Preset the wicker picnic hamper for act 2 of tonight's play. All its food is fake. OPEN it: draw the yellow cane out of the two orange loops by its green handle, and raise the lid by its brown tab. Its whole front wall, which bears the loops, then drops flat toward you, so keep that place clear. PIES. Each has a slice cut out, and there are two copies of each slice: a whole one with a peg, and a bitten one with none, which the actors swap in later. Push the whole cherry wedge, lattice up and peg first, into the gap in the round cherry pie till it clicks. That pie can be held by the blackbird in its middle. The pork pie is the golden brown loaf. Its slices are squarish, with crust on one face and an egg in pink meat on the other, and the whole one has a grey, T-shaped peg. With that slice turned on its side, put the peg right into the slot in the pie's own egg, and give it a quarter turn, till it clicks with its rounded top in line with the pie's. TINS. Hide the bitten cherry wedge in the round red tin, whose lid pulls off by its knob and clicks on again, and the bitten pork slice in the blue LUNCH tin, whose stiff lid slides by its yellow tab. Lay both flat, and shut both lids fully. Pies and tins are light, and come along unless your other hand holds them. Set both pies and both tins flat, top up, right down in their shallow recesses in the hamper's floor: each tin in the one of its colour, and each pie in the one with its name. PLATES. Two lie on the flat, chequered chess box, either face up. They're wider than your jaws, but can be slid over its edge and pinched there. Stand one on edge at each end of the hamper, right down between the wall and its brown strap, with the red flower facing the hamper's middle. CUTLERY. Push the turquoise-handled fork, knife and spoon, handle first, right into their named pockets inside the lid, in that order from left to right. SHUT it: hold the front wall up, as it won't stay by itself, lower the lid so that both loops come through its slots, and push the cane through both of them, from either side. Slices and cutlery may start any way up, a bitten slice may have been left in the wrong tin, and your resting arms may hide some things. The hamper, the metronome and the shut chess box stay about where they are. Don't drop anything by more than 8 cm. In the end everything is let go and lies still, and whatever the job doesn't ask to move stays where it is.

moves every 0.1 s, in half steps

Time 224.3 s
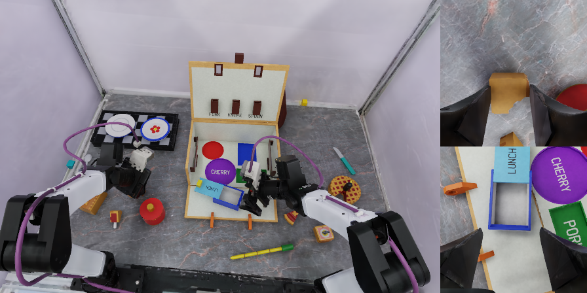C557 R523706344420556523529501596077 L435717355528587541584499446048

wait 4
R518490494496512498500 L500488496497500501490
R533482488492524494500 L499478491
R550472479487534490500 L491454475493498501490
R561476469479540489500 L485432463491496501490
R558494464472538489500 L482424464493496501490
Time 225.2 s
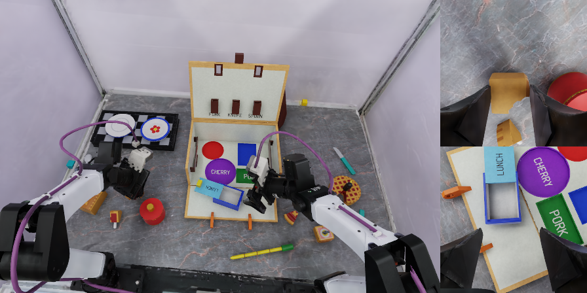C557 R528698344425556535541498591077 L434712352527588538584498446048

R557508461470538488500 L480418459496492500490
R555510460470536488500 L476424449493490501490
R555502462474536489500 L474422442493486501490
R558492465476538490500 L495416448497484501490
R559488468478538491500 L516416457500480500490
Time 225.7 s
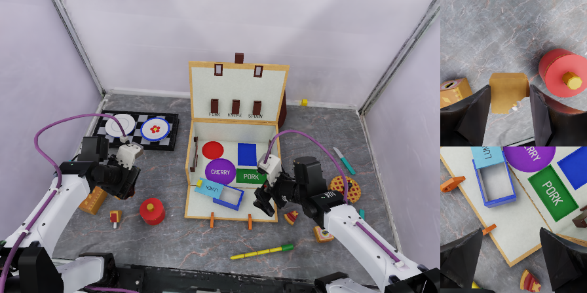C557 R537694340436563543558503581077 L432696345525588541586499450048

R553488472480536492500 L529428462500480500490
R551480476482536492500 L552444474501480498490
R547474481484536491500 L564456486501478498490
R549470481486536492500 L574464494503476497490
R548468483486536492500 L578470504506476496490
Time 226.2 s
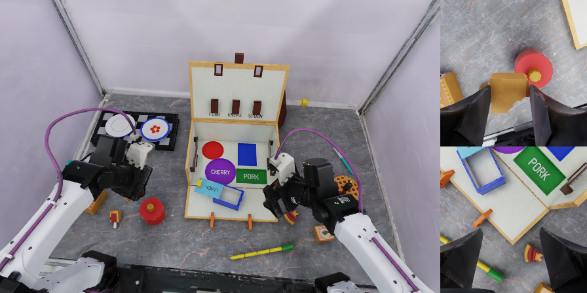C557 R545689337448569551572504569077 L444687340523587543588500452048

R548470483487534495500 L580478511506474496490
R546468484487534495500 L582484517506476496490
R536478487489526495500 L563488522506478496490
R534478486491526496500 L565488527509478493490
R536476487491528496500 L570488529510480491490
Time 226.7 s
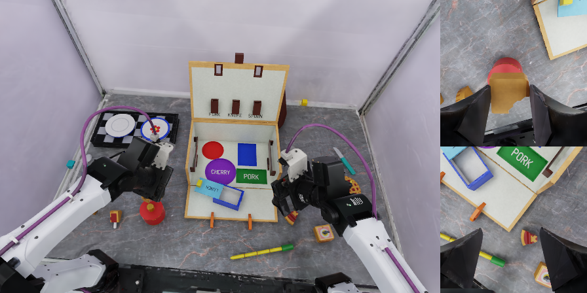C557 R551683336457572555581504558077 L457687339520588542590500456048

R542470487491530496500 L589490530510484491490
R534472490493526497500 L577488530510486491490
R535472489493526497500 L576490531510484491490
R537474485491528496500 L578492532510484491490
R541468485492530494500 L595496533509486493490
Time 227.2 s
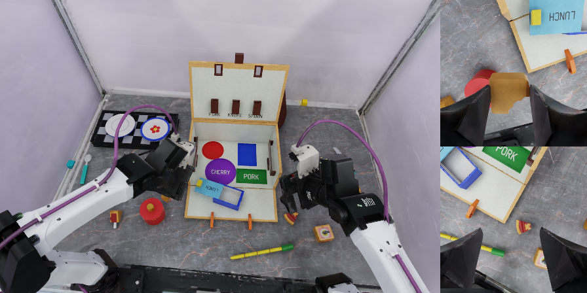C557 R557677335468574559589503545077 L473689341520588543591500458048

R535472489493526495500 L575496529509488493490
R533478488493526497500 L575498529509486493490
R535482484491526496500 L577498530510486491490
R539480484489528495500 L595500533508488492490
R531482487493524497500 L575500527508488492490
